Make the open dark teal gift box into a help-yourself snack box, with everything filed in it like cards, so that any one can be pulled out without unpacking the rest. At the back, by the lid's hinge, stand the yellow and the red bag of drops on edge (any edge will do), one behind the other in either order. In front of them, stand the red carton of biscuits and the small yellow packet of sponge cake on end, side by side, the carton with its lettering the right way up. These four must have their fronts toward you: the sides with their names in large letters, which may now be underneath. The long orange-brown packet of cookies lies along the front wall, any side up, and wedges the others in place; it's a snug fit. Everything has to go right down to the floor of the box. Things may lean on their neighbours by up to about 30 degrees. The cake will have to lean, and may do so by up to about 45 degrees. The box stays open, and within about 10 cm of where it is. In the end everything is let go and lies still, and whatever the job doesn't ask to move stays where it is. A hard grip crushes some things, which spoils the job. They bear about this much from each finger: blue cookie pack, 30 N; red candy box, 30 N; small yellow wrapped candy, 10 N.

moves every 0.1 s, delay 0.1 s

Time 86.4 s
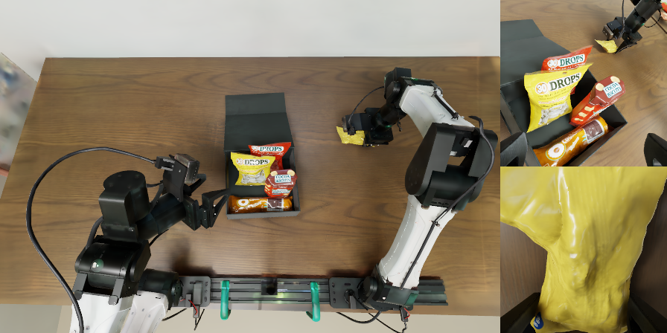C570 R586697343490600502497498600055 L482635288570544556571468437073

L515479477536532503500
L514481479533528502500
L511484483525522501500
L508488485519517500500
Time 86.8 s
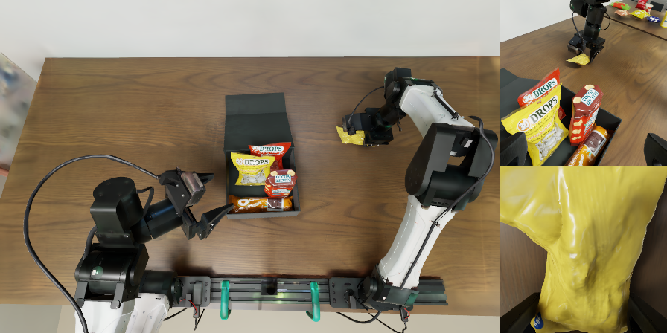C570 R586697343490600502497498600055 L485631283582531548552493415073

L505491490512511500500
L503494493508507499500
L502495495505504499500
L501496496503503499500
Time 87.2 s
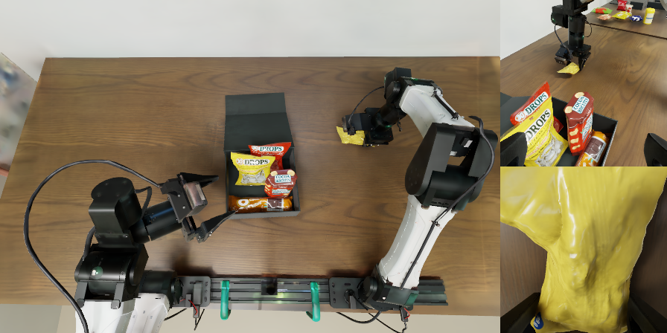C570 R586697343490600502497498600054 L486629281586528544545501411073

L500496497503502499500
L500496497503502499500
L500497498502502499500
L501498498
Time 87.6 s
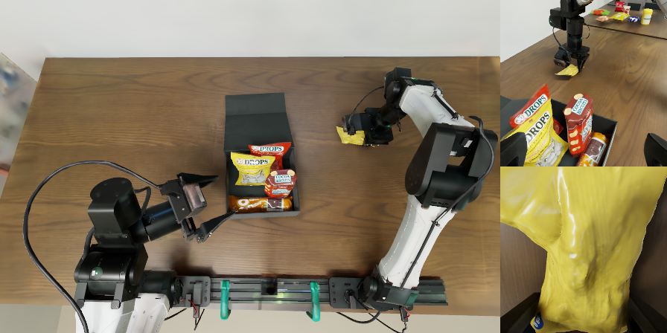C570 R586697343490600502497498600054 L486629281586527543544502410073

hold
hold
hold
hold
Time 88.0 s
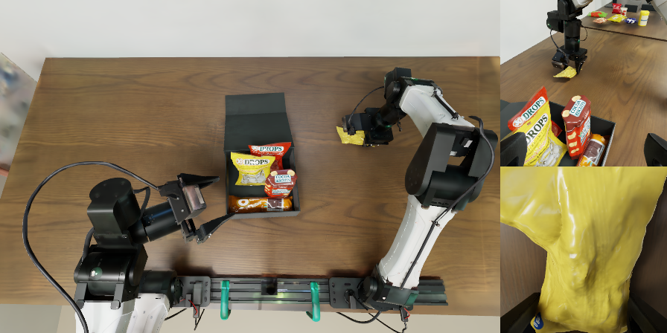C570 R586697343490600502497498600054 L486628280587526542543502410073

R500492500
R500485500
R500470500
R500458501
R491443497502499502500
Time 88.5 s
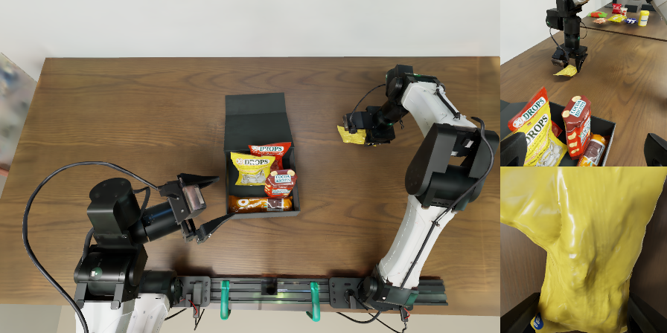C570 R585691342490599498497501600054 L486628280587526542543503410073

R482434492503498505500
R463439480502496512500
R445446473502494518500
R431456465500492523500
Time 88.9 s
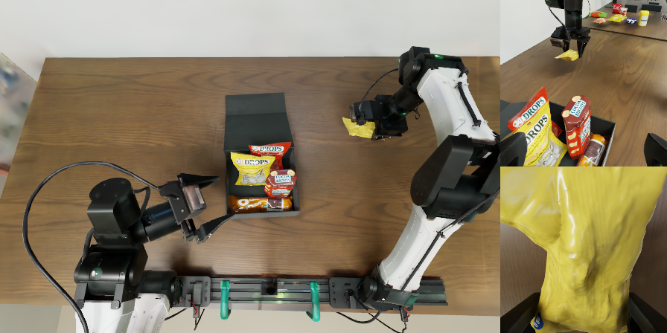C570 R579670338483599500495499600054 L486628280587526542543503410073

R425465457497491526500
R424471453495491527500
R424472452495492528500
R423472451495492528500
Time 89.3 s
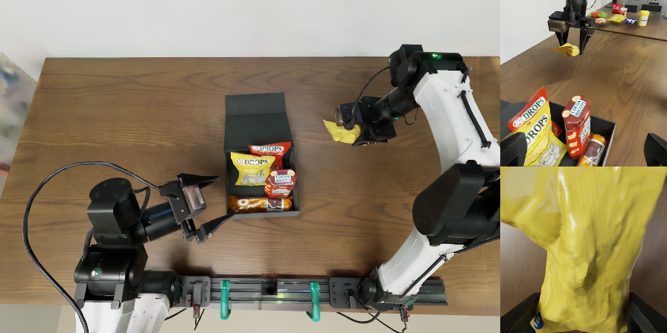C570 R557658325462592496485498599054 L486628280587526542543503410073

R422472450494492529500
R421475449493493529500
R422478448492493530500
R422481448491494530500
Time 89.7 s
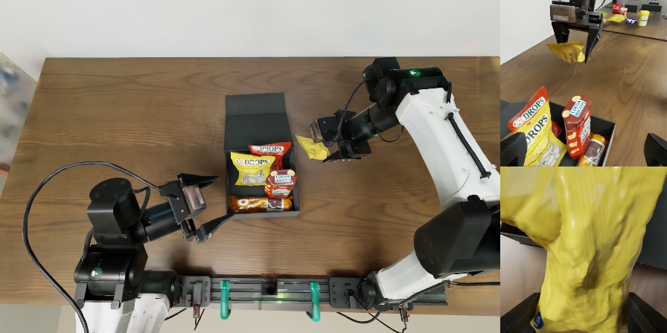C570 R533650310441580490474493596054 L486628280587526542543503410073

R423482447490494530500
R433486451488495526500
R445489455486496522500
R463494465486498516500
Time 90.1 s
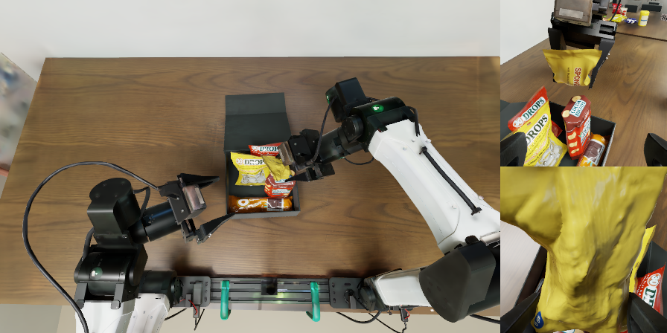C570 R511645298423562484467484593054 L486628280587526542543503410073

R475497472486499512500
R487499481488500507500
R493500485490500504500
R496501488492500503500
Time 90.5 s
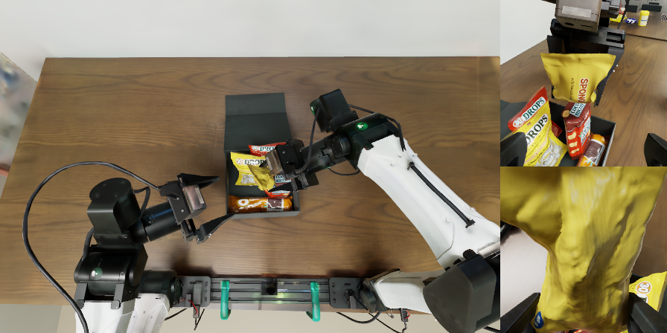C570 R505644293419555480468487594054 L486628280587526542543503410073

R497502489493500502500
R498503490494500502500
R498504490494499502500
R498503492495499502500
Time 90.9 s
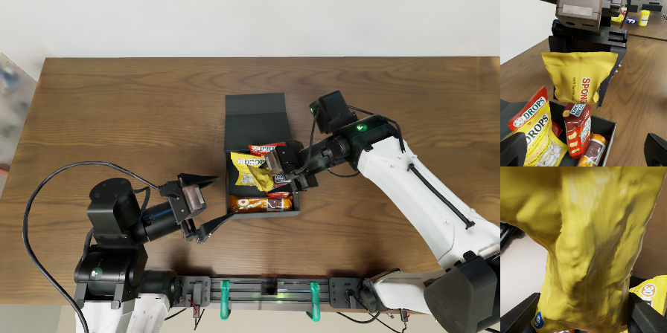C570 R505644292418553478468490594054 L486628280587526542543503410073

R498501495497500501500
R499501497
hold
hold
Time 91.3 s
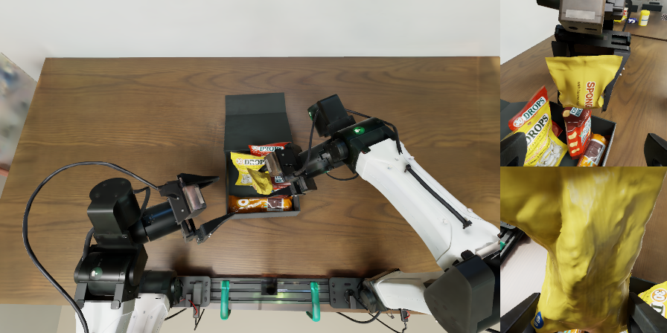C570 R505644290418552476468493595054 L486628280587526542543503410073

hold
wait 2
L511504507501499496500
L522509513502498493500
L527516514495497492500
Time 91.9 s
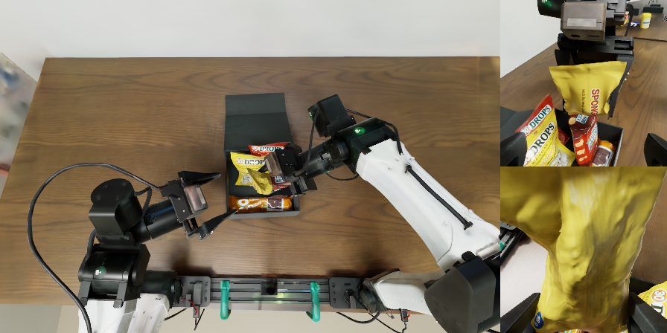C570 R505644290418552476468492595054 L490628283588519543541512410073

L524519515489494493500
L514515515489493495500
L511513515490493497500
L511508514493495499500
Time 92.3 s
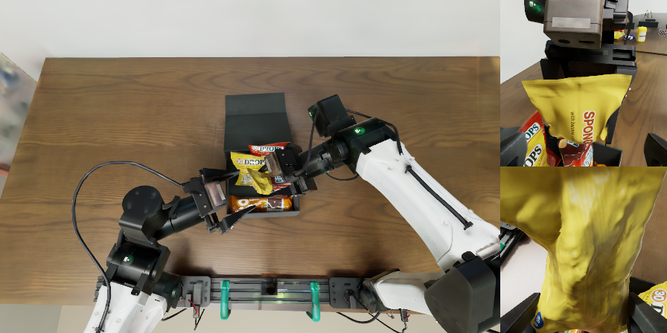C570 R505644290418552477468492595054 L497631286589515543543505410073

L512507512495496500500
L510506510496497500500
L508503509498497500500
L507504507498498500500
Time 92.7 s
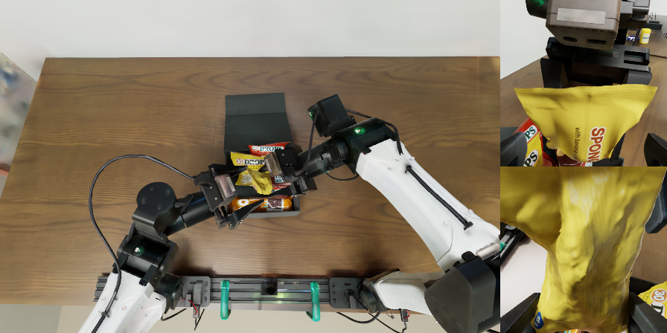C570 R505644290418552476468492595054 L501633288588516544544502410073

L508503507
L508503506
L506503505
L504501504
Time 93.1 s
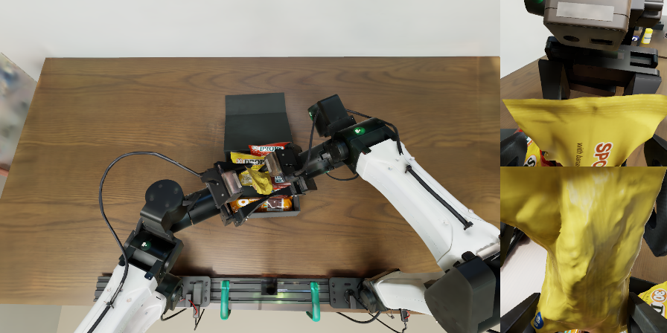C570 R505644290418552477468492595054 L503634290588516544544501410073

L502499503
L502499502499499500487
L502499502499499500487
L501499502499499500483
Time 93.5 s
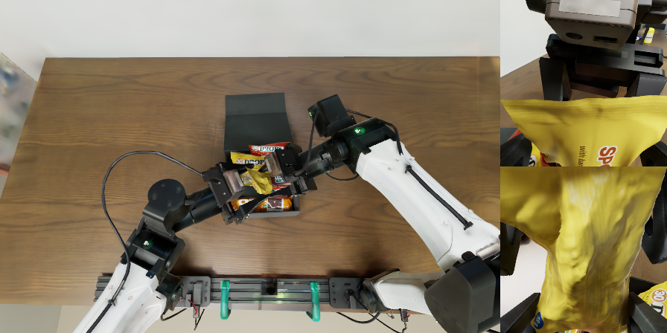C570 R505644290418552477468492595054 L504634290588517545545501411061

L501498502500499500489
L501497501500500500490
L501497501500500500494
L500497501501500500492
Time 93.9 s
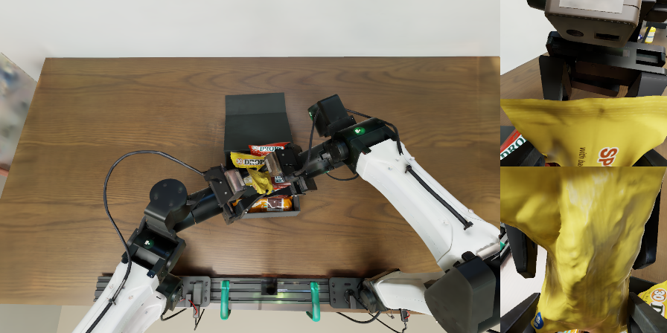C570 R505644291418552477468492595054 L504635290588517545546500411046

L500496501501500499494
L500496500
L500496500
L500496500
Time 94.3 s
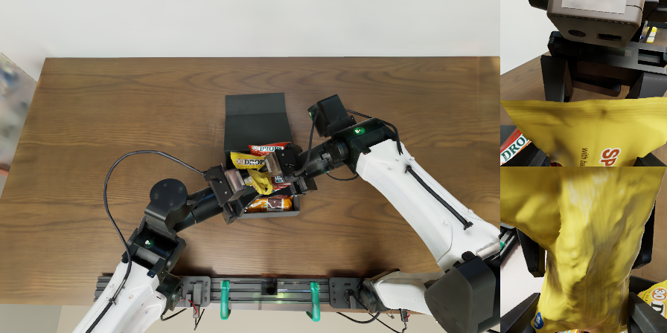C570 R505644291418552477469493595054 L504635290587517545546500411042

L500497501
L500497501
L500497501
L500497500
L500497500
hold
R500500500500499501520
R500500500500499501520
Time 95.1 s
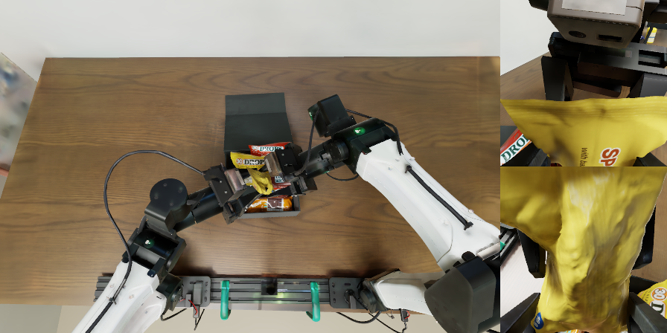C570 R505644291418552477469493595063 L504634291587517546546500411042

R500500500500499501511
hold
hold
hold
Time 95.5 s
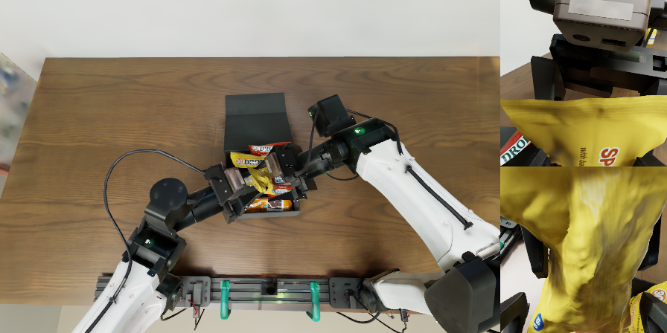C570 R505644290418552477468491594074 L504634291587517546546500411041

hold
hold
R505498503
R509495504
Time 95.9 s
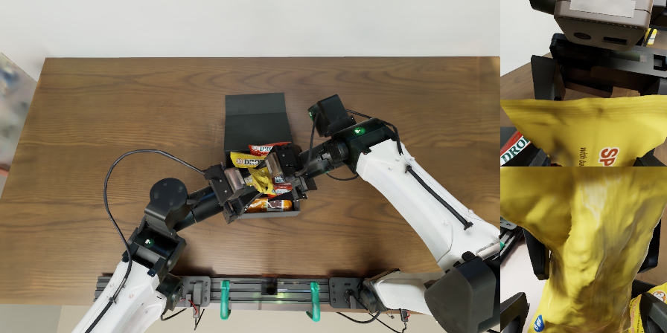C570 R505644290418551475467493594074 L504634291587517546546500411041

R520486509
R530478517503501501500
R539479526506505502500
R543483533508508502500
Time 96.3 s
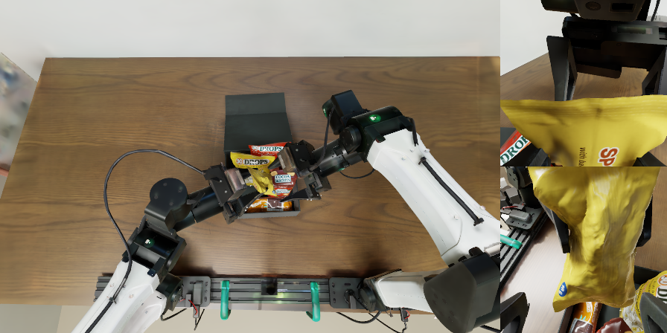C570 R514639291418551476470498596074 L504634290588517545546499411041

R551491539507514501500 L497493503497492502500
R557496544506520501500 L494484504493484504500
R564500542505523500500 L490476508491472505500
R567500538503525500500 L486474514489463505500
